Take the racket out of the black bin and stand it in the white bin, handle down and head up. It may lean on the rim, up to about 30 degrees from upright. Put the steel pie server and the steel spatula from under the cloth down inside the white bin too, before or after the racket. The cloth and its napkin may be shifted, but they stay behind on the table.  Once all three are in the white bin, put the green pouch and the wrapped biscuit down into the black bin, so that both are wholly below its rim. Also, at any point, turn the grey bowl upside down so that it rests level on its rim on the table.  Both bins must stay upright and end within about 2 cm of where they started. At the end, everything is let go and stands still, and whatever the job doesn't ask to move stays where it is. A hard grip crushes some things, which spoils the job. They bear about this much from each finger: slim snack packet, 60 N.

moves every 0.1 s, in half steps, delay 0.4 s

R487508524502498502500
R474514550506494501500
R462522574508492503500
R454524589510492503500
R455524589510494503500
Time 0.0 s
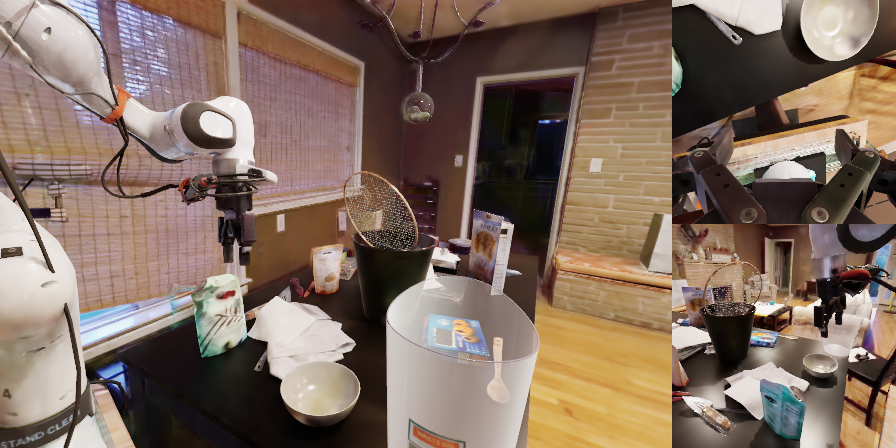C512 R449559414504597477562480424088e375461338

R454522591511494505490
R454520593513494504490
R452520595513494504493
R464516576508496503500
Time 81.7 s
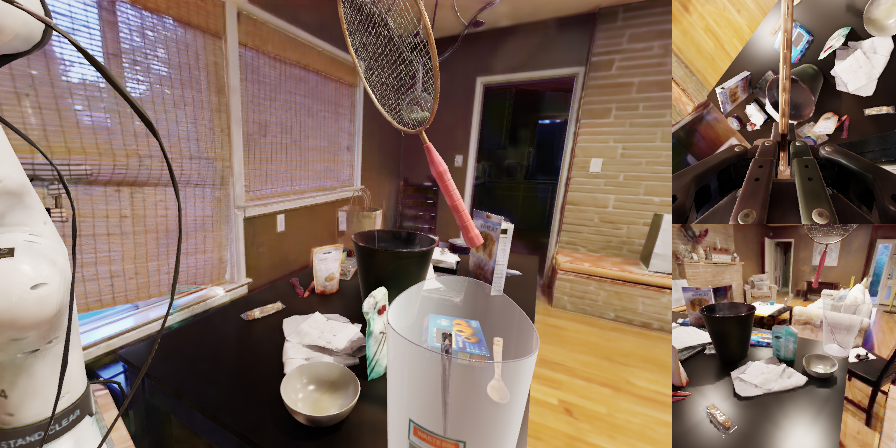C512 R503427393537582544414549482008e400457346

R532538451499522508491
R540548454501520510491
R545554458503520510491
R553558457505522509491
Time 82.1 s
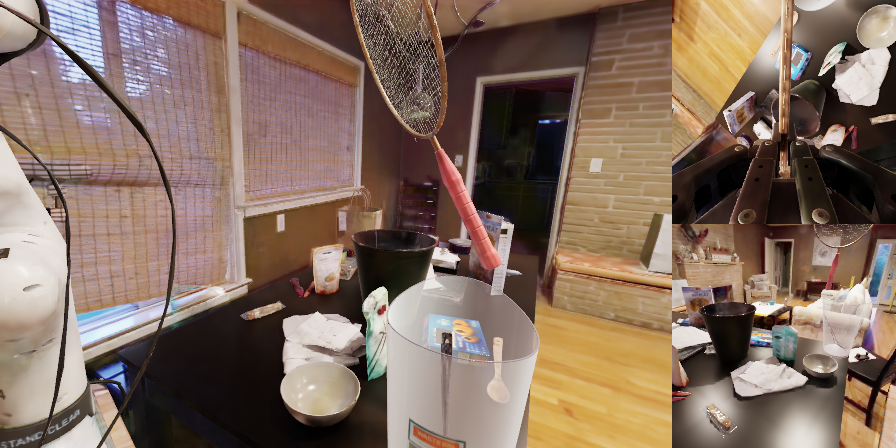C512 R506429383540584538411546492008e399457344

R557564458508522511491
R559568462508520511491
R560570466510520511491
R550550479509516507491
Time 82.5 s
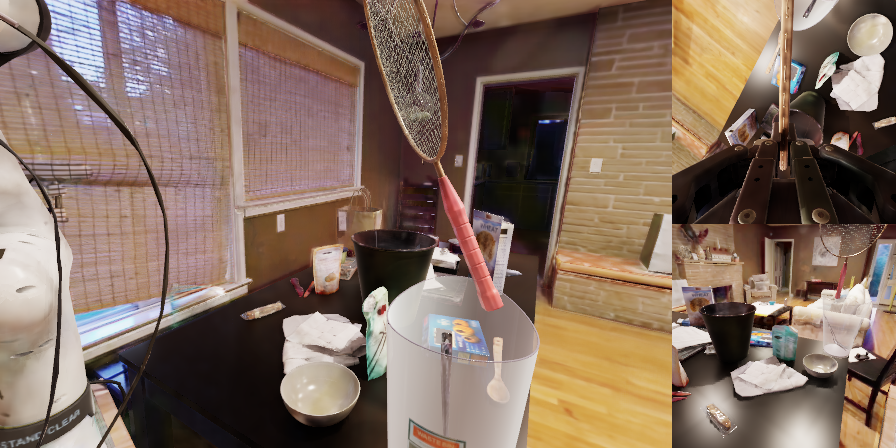C512 R511437375537586534408539502008e398457344

R550550485511514507491
R552552485515514506491
R558562480515516506491
R550550483513514504491
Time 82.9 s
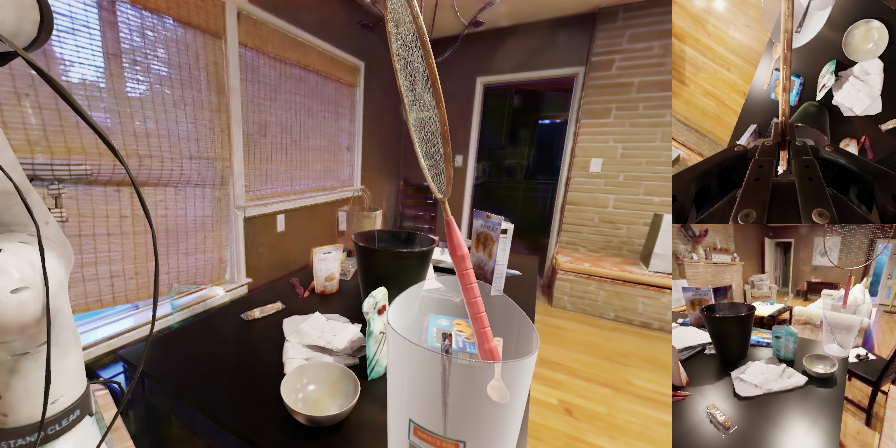C512 R518448368534588531406532512008e398458343

R552554483513514504491
R552556483515514506491
R558564478517516506491
R550550483515514504491
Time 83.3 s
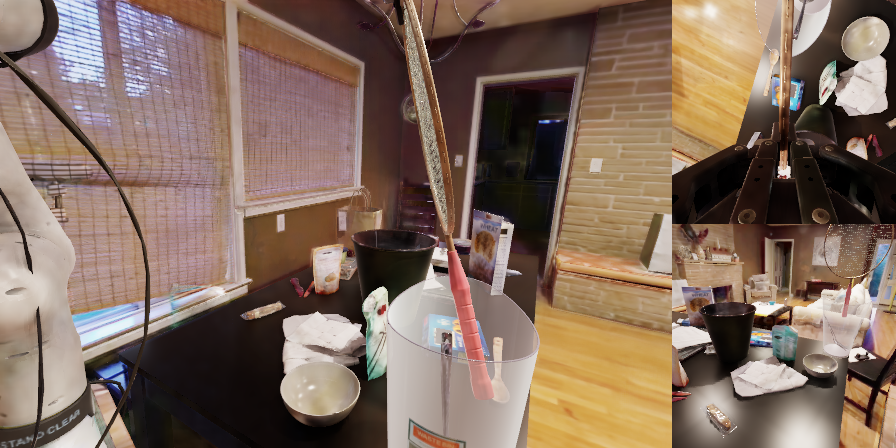C512 R523458364532589532406527520008e399458343

R552554481514514502491
R552556481514514502491
R554562479514516502491
R553570475514516502491
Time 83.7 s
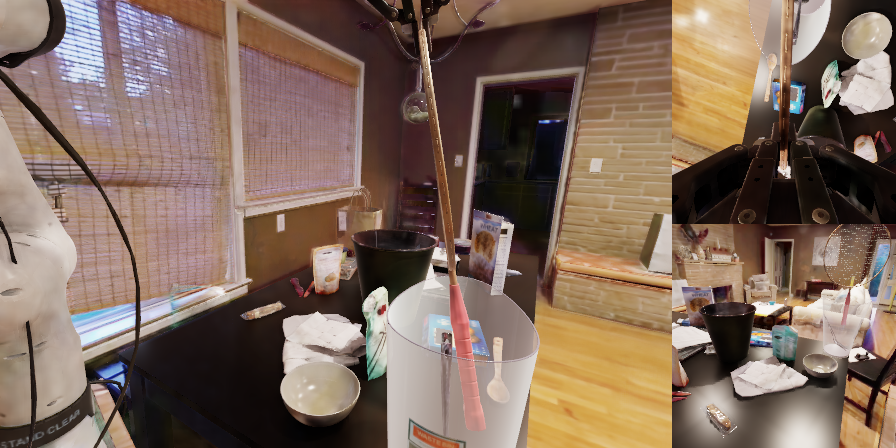C512 R529467360530589534406521527008e401458343

R553576477514514502491
R542554484512510500491
R535546489510508499491
R527540494508504497491
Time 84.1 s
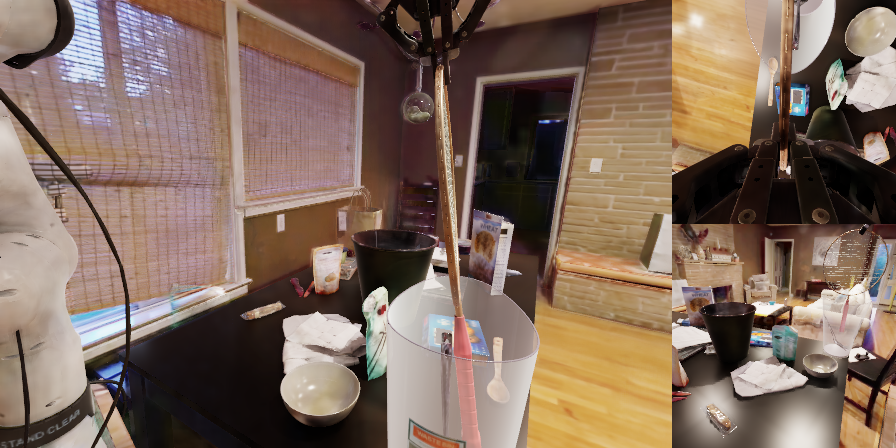C512 R534478356529588536407517534008e402458344

R522534497507502495491
R518532500505502493491
R516516500505500493491
R512504500505498493491
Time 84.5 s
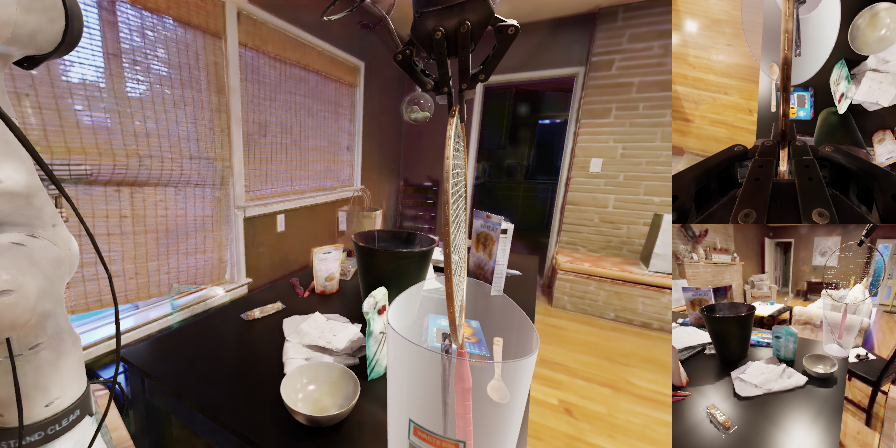C512 R539489354528588538409512540008e404458344

R508496503505498493491
R506494501505498493491
R508494501505498493540
R508494501505498493540
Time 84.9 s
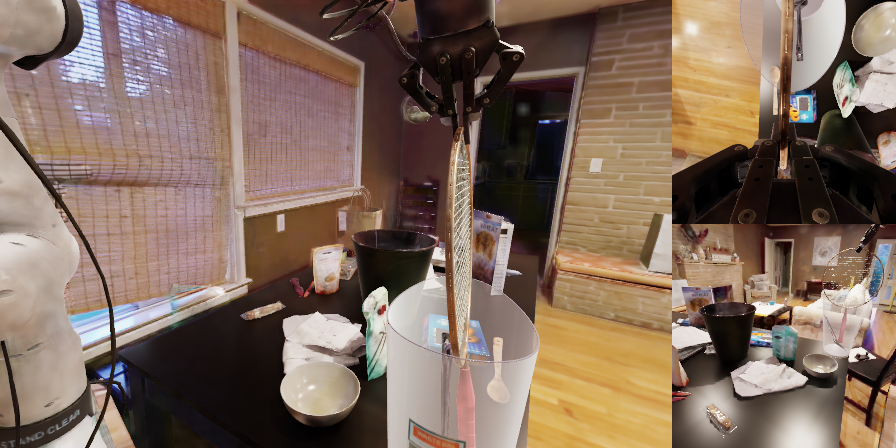C512 R540494353529588538410512541008e404458344

R506494501503498496540
R504496501502500498540
R503496504500500498538
R503498504500500500529
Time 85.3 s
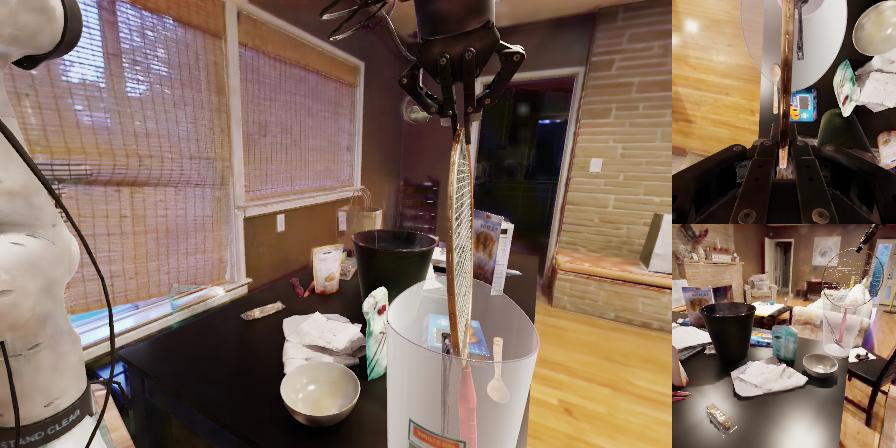C512 R540494353530587539410513541014e404458344

R500500502500500500521
R500500500500500500512
hold
hold
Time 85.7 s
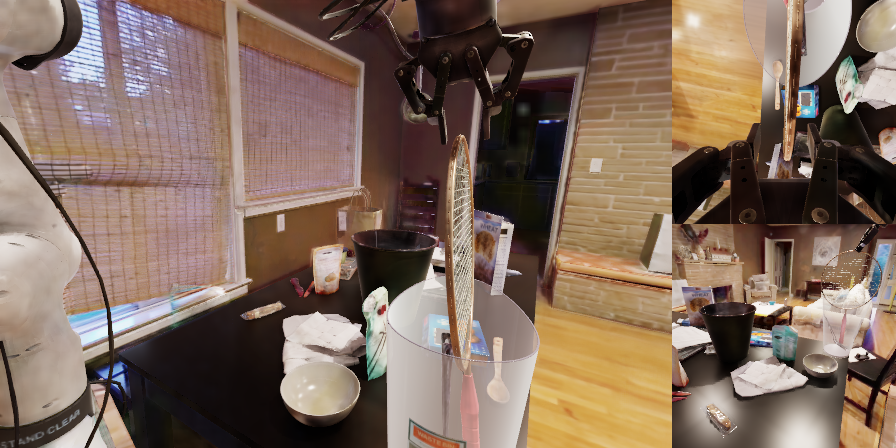C512 R541493353531586540410514540049e404458344

hold
hold
hold
hold
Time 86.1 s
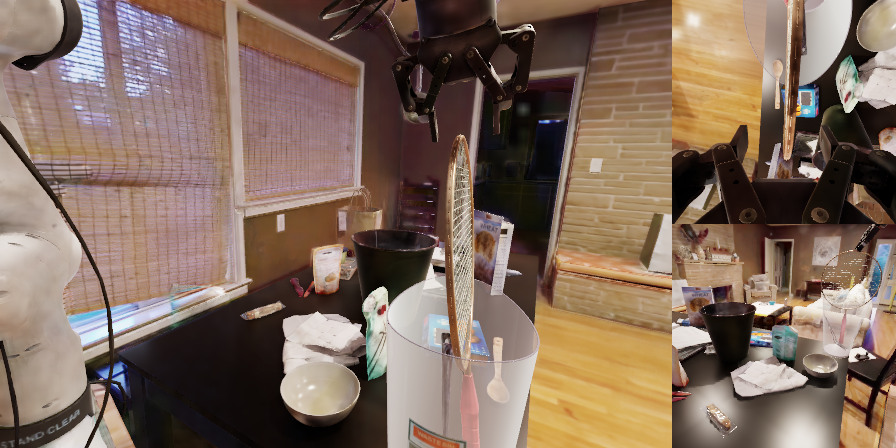C512 R541493354531586540410514540066e403458344

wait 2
R495486491
R489474481
R479458463499500496500
R469448448499500492500
R467454448499500492500
R468468456
R473484465498498498500
R476496475
R481502476496498501500
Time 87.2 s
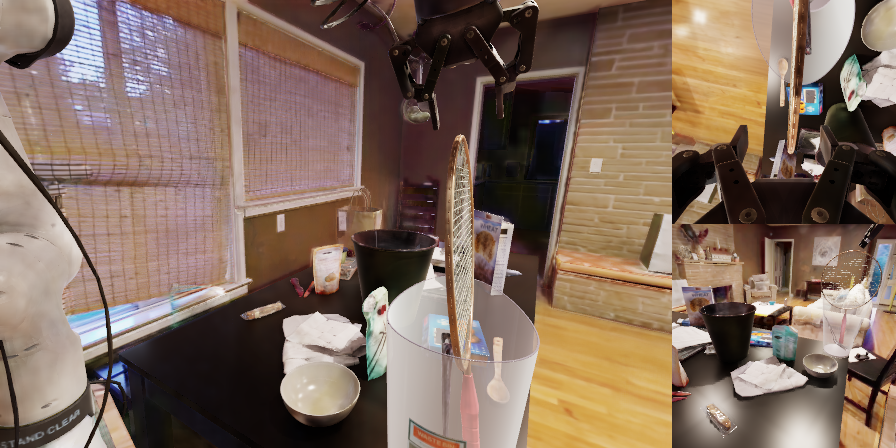C512 R540488349535584540411517541066e401458343

R481504476
R480502474496498501500
R483502478
R485504482
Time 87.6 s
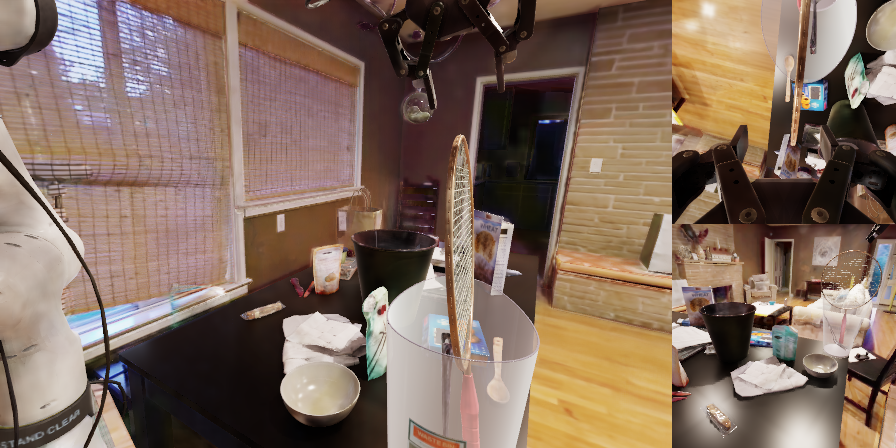C512 R537483345538583541411521542066e397458341

R488506487
R490508489
R492508489
R492508489
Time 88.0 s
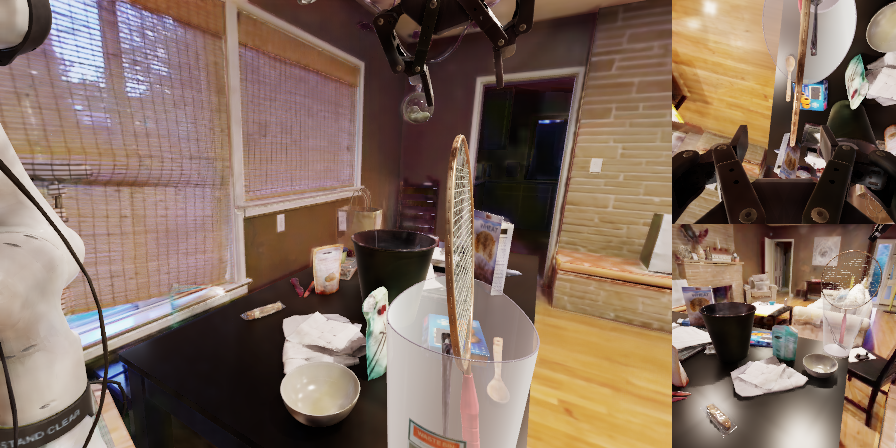C512 R536483343539582542411522541066e396458341

R493506491
R493504495
R494500499
R496498503
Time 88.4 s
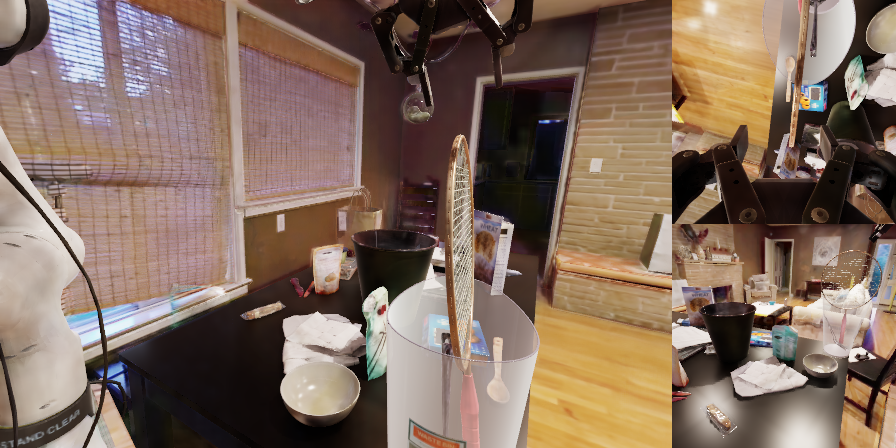C512 R535483342539582541411522541066e396458340

R499498504
R501498504
R502498502
R502498502
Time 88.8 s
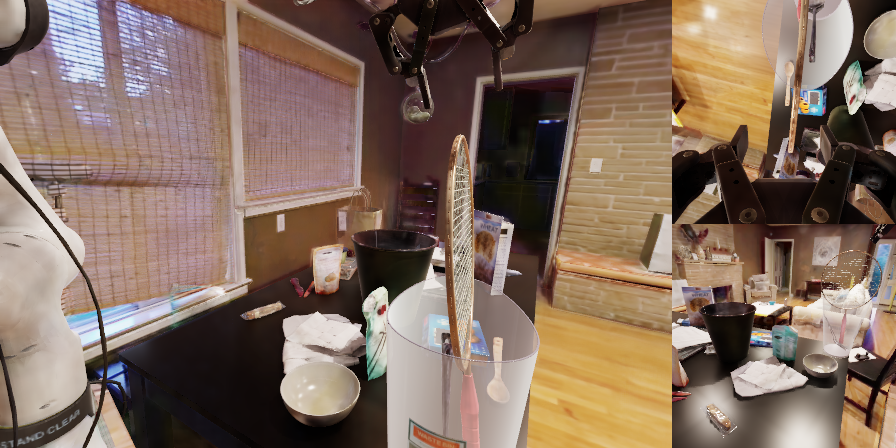C512 R535484341538583540411521541066e396458340

hold
hold
hold
hold
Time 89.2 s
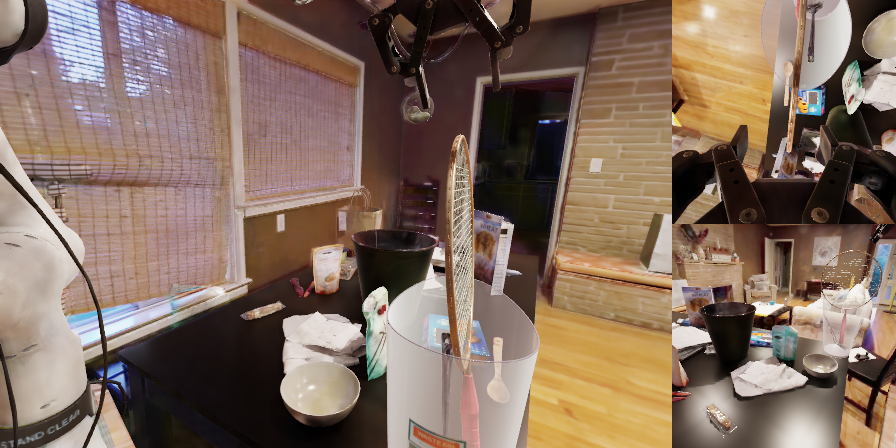C512 R534484341538583540411521540066e395458340

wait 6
R494504527494494499500
R487510554488486498500
R481514581483480496500
R475520596481476496500
R472522593483476496500
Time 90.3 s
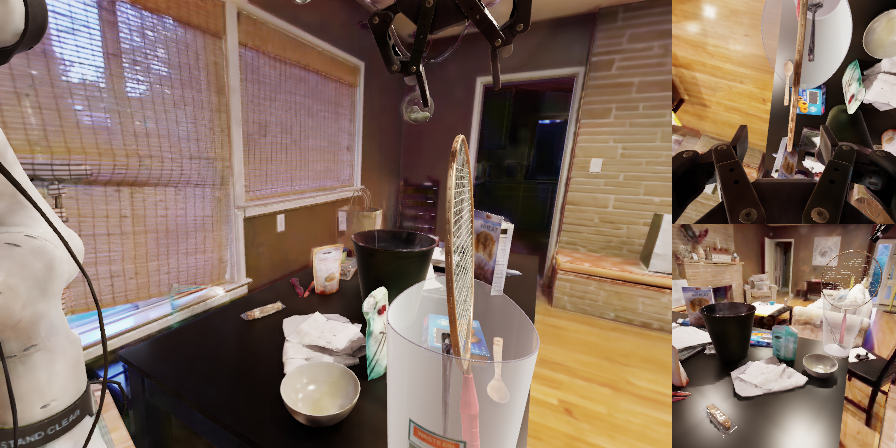C512 R534484341538583540411521540066e395458340

R472526589483476494500
R473530586483476492500
R474534588483476492500
R481528567487480492500
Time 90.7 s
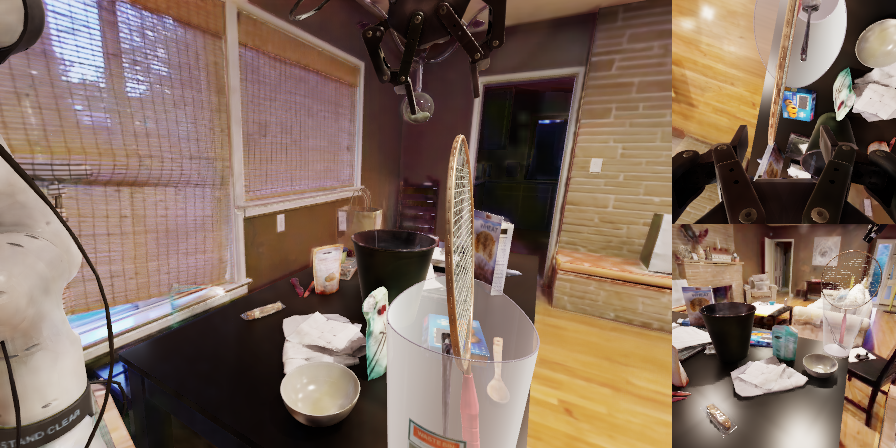C512 R532485352534587537407524529066e394458341

R481532567487480492500
R481536567485478490500
R478542578483476490500
R482536563487480492500
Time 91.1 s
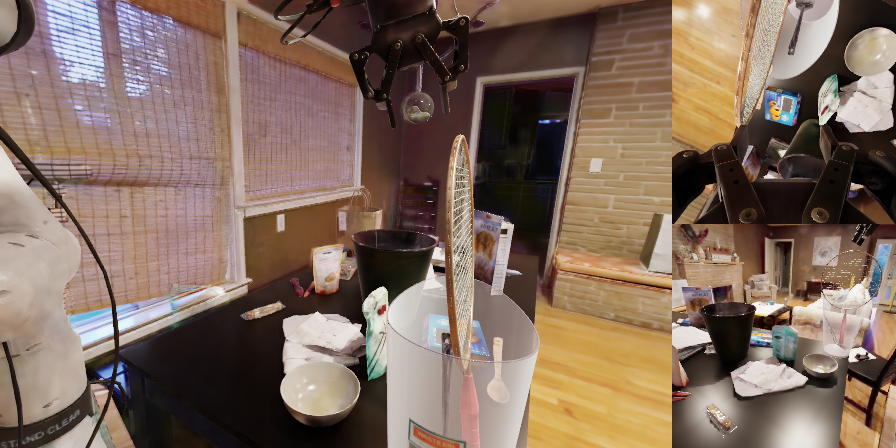C512 R529488365530590532405526516066e392458342

R483540565487478492500
R483544565487478492500
R480552573485474490500
R484544559489480491500
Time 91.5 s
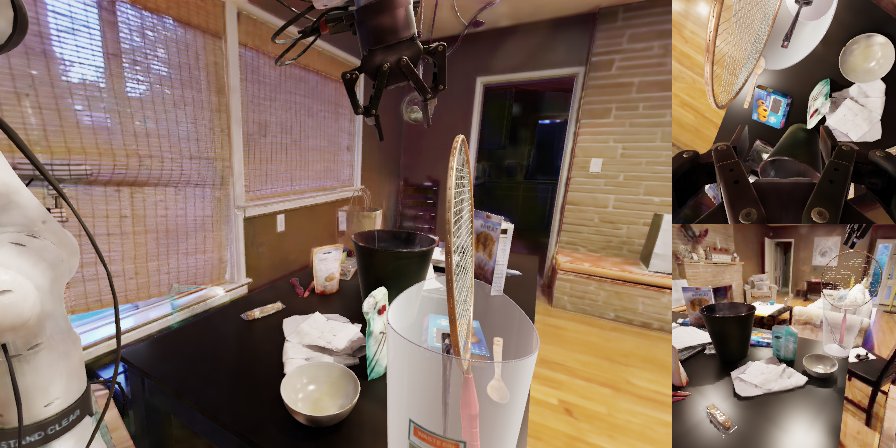C512 R526492376528592528404528504066e391458343

R482546559487478490500
R482550559487478490500
R479556569485476490500
R481548555489480491500
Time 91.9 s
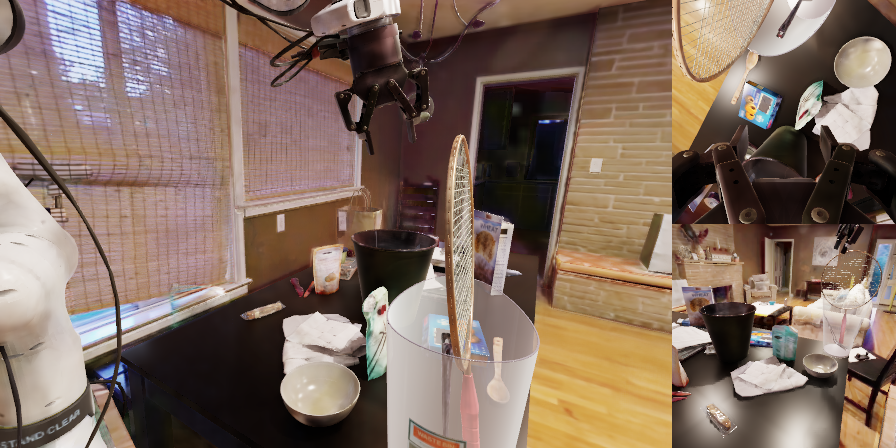C512 R523498388526594524405529491066e391457344

R481552557489478491500
R483554557487478490500
R481562565485474490500
R485552554489480491500
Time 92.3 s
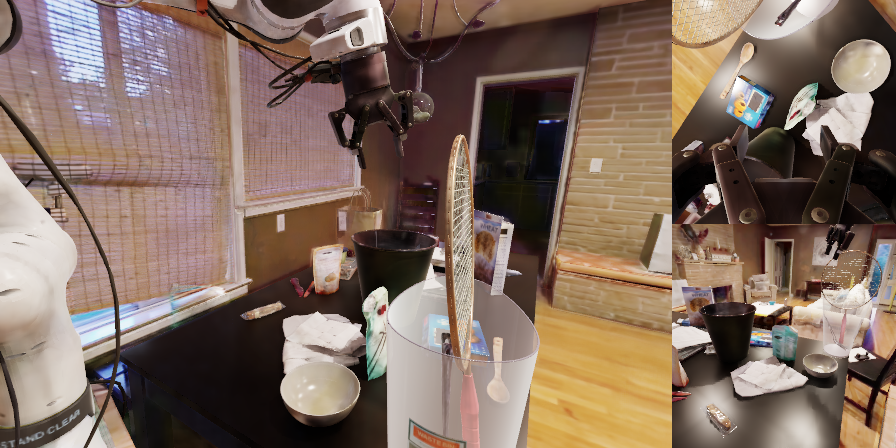C512 R521503396526594520406530481066e390457345

R485556556489478491500
R487558556488478489500
R485566565487474490500
R487556552489480491500
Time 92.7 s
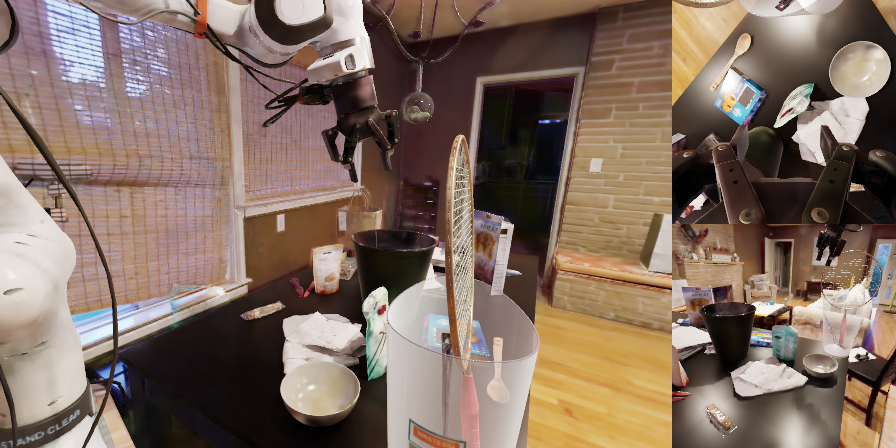C512 R517510405526595516409530470066e390457346

R485558554489478491500
R483560557487478492500
R480566563487474490500
R485556552489478491500
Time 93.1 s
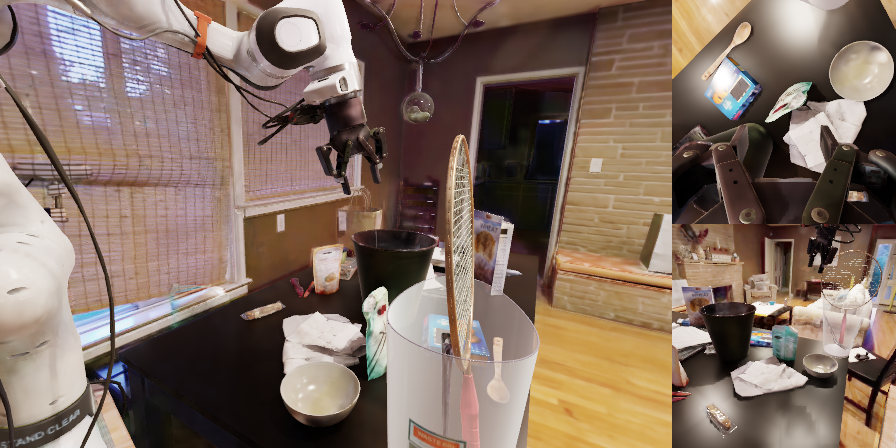C512 R514517414528595513414530460066e390457348

R483560555491478491500
R481560555489478491500
R476568562488476489500
R481556551491480491500
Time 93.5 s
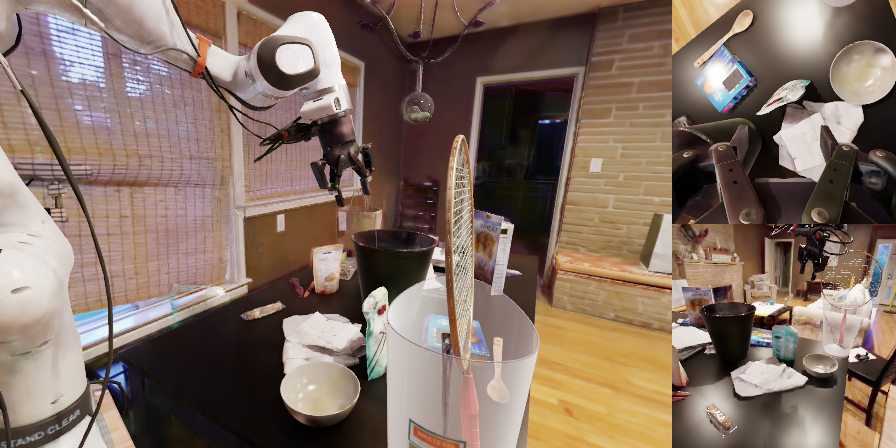C512 R511524422529595509419530449066e392457350

R479560553491480491500
R477560556491478491500
R472568562490476489500
R477558552493480493500
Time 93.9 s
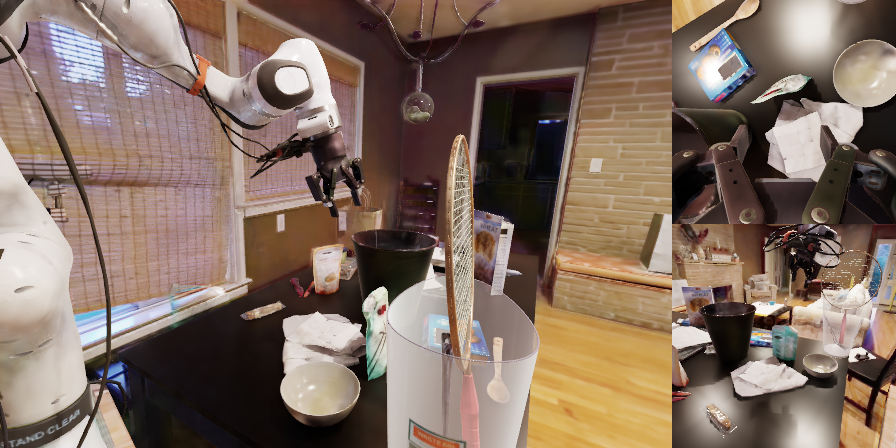C512 R508531431531595506426528439066e393457352

R475560552493480493500
R475562552493478491500
R470568559492476489500
R472560548495480493500
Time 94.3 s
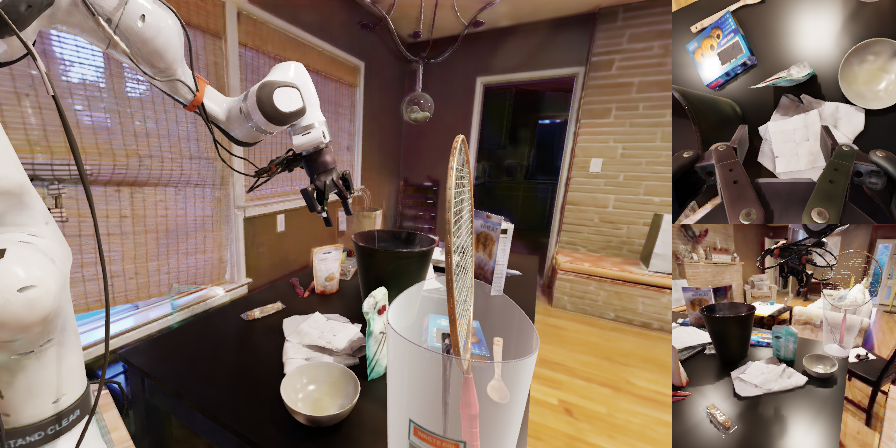C512 R504538439534594504434527430066e395457355

R469562551495480493500
R469562551493478493500
R463568557493474491500
R468560547495480493500
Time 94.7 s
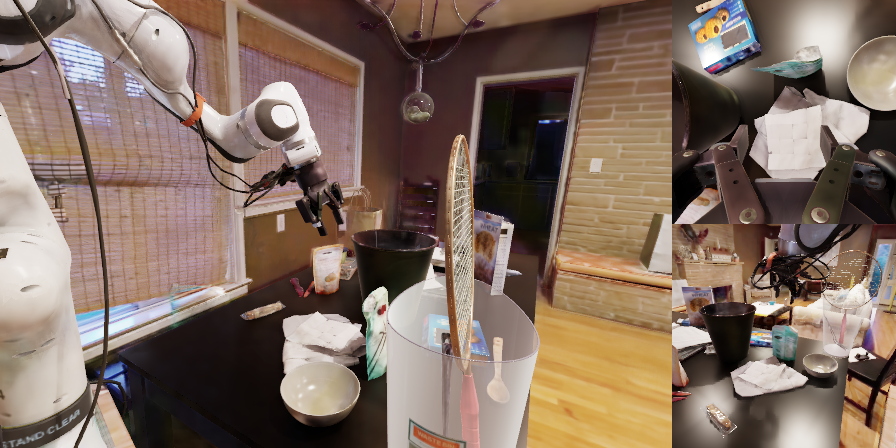C512 R499545447537593503443526422066e397457358

R466562547495478493500
R464564549495476493500
R457572554495472491500
R463562543495478495500
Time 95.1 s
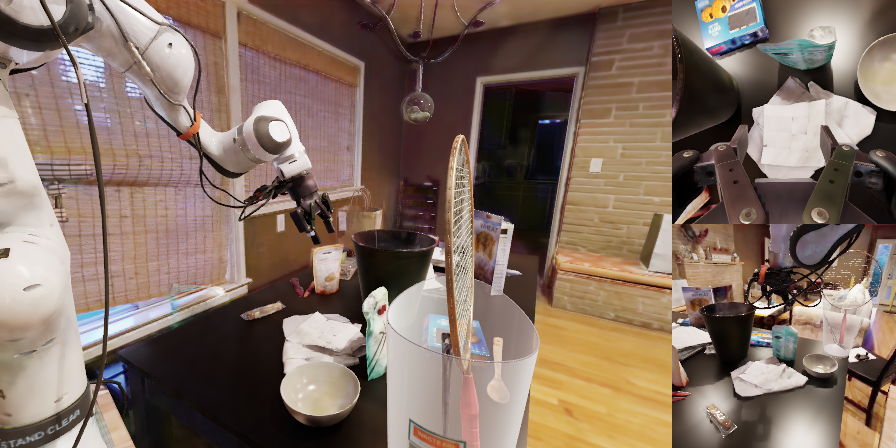C512 R494554455541591503454523415066e400458362

R458564544495478495500
R456564546495474493500
R451570553495470491500
R457560542497476494500
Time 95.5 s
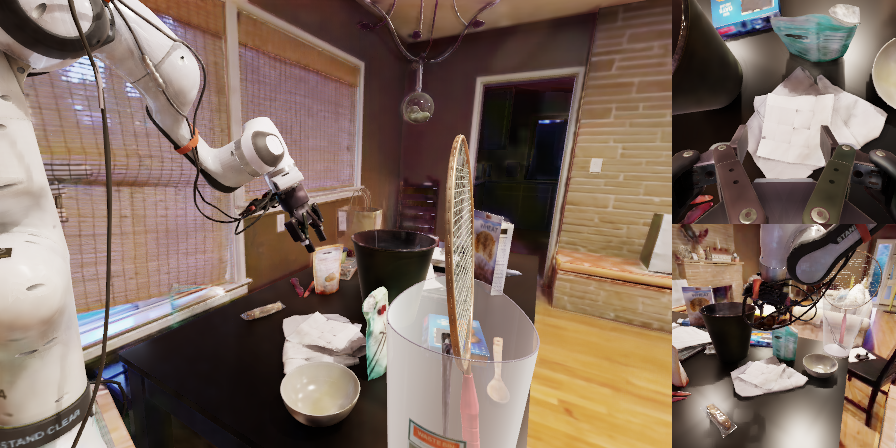C512 R490560461545589503463522410066e402458365

R453564541497476496500
R451564543497474494500
R444570548497470492500
R451560537497476496500
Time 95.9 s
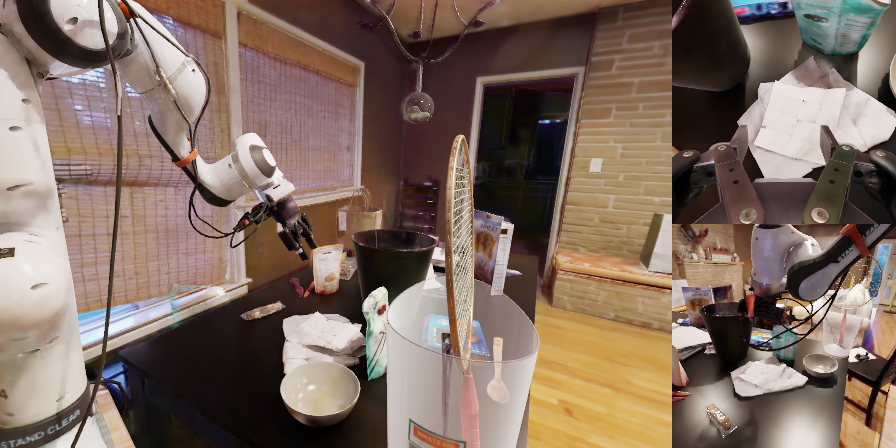C512 R484568468549587505476519405066e405459370

R444562536497474496500
R443562538497472496500
R435566545497468494500
R446556534498476498500
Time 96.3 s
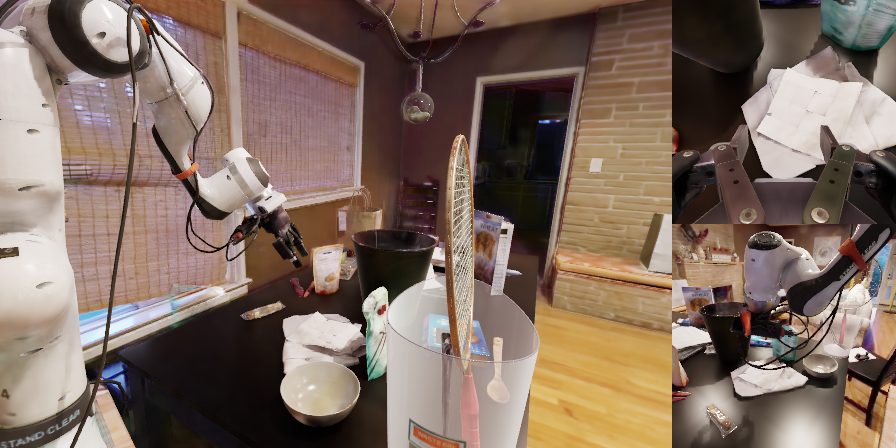C512 R478575475552585508488517402066e408461374

R444558534498474498500
R440558536497470496500
R435562541497466494500
R425570544497464494500
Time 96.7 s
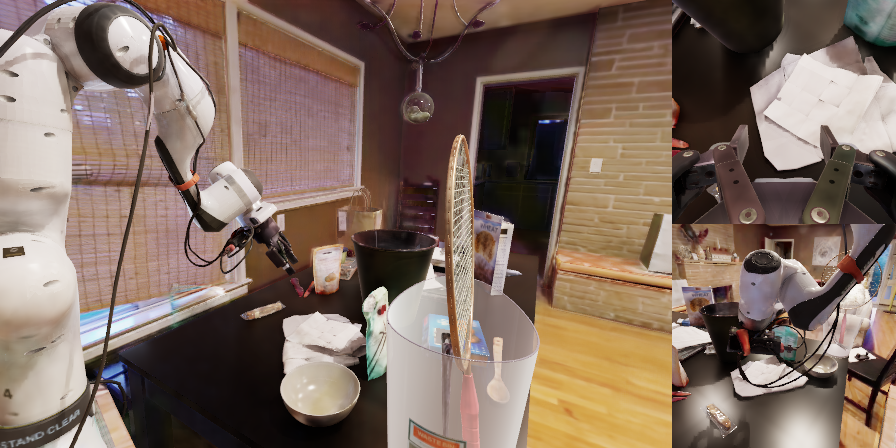C512 R471583480555582513502514401066e411463378

R421574545497464494500
R425570544497464494500
R425570542497464494500
R425570540497464492500
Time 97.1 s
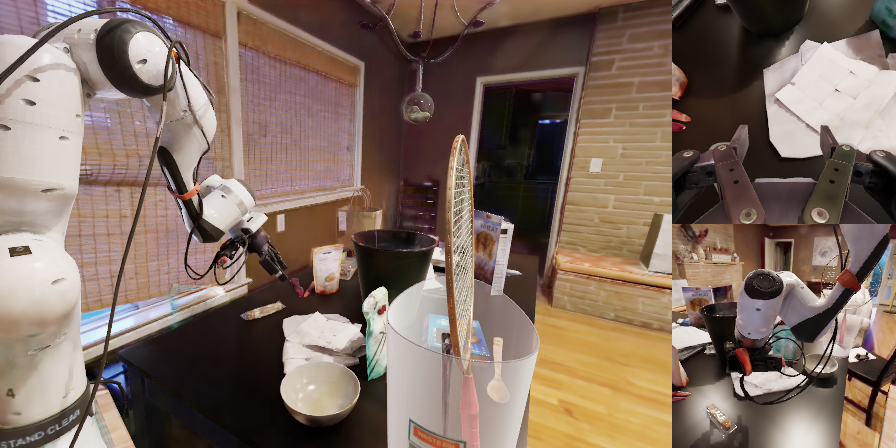C512 R464589485558579519516511402066e412465383

R430568536495466493500
R430570532495466493500
R432572531495466493500
R439566526497470492500
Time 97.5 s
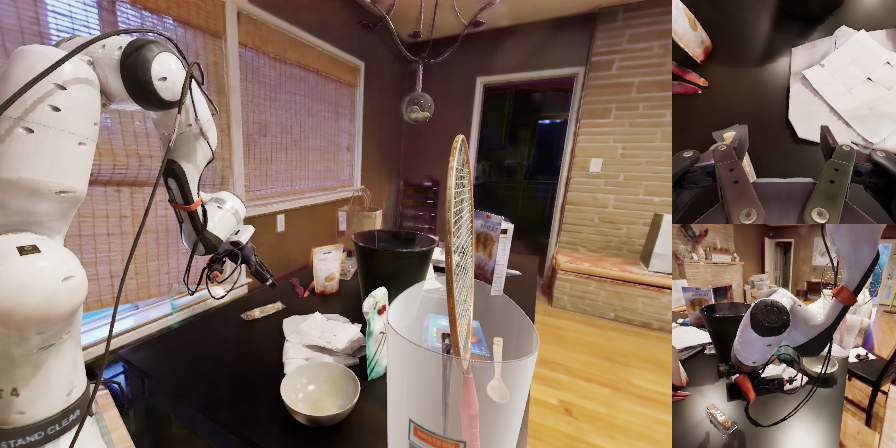C512 R453598491558576528534509407066e414468390

R446566521497476494500
R456560516497480496500
R463554513496484497500
R469548508496486499500
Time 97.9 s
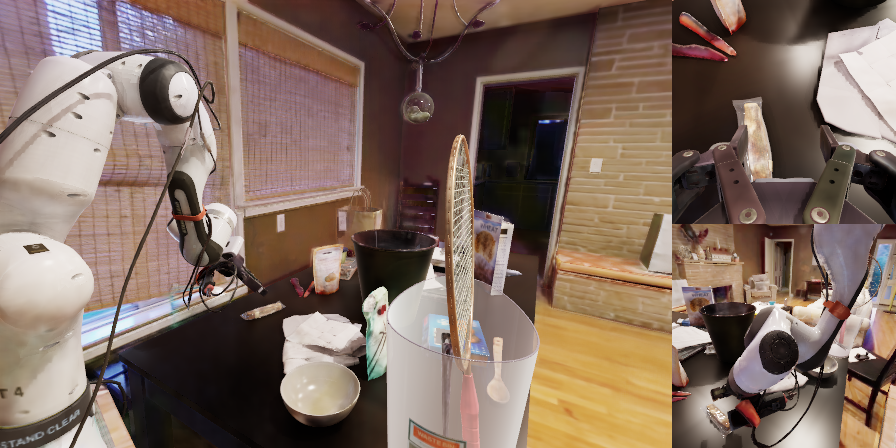C512 R444607497557573538551505414066e415472396

R476536505496490501500
R480532501498492502500
R486530498498494502500
R485530496
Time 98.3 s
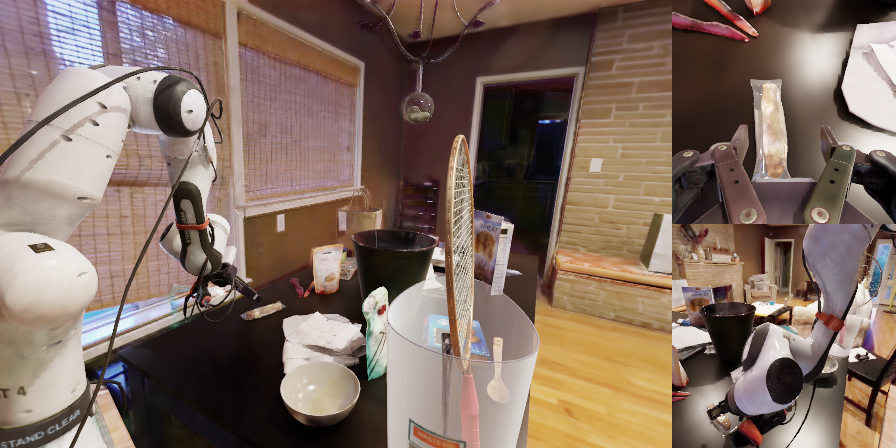C512 R438614500556571543559502419066e415477402

R485532494
R485532496
R485532496496496503500
R487526496
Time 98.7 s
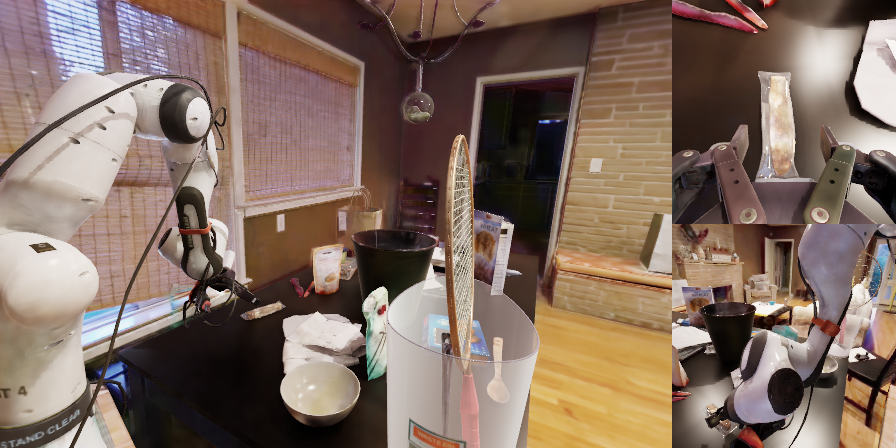C512 R437617501555570545562501422066e416479404

R489522493
R491516493
R491512491
R491512491
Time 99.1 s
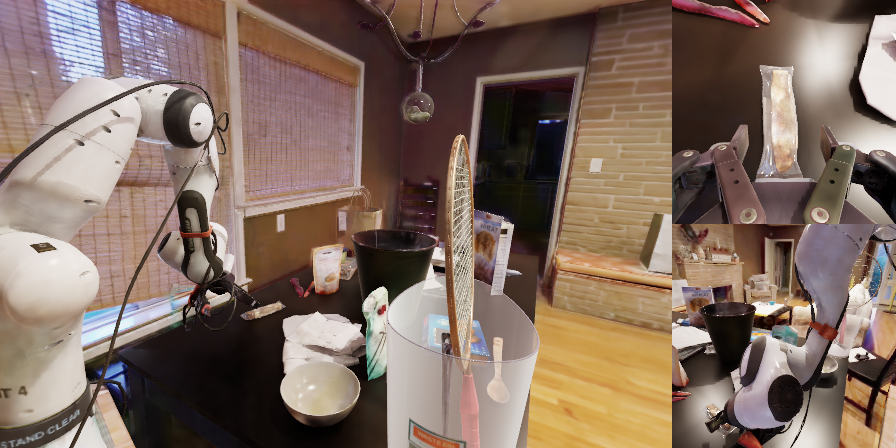C512 R436620501555570545563500422066e417481406

R491512491
R491512491
R491508491
R493504493
R493502495
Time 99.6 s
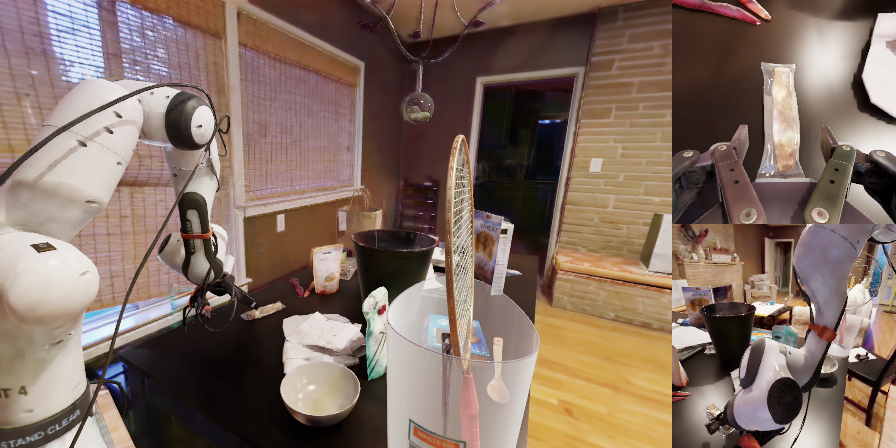C512 R436621502555570545563500422066e417481407

R496500497
R496498497
R497498496
R499498496
